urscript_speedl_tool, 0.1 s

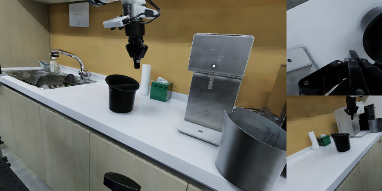R -18 63 632, 16 98 11, -57 0 82, 0. Camera 310, 3 28 96, 99 -11 0

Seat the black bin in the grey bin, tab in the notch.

speedl(in_tool([-0.003, 0.055, 0.019, 0.00, 0.00, 0.00]), a=5)
rq_move(255)
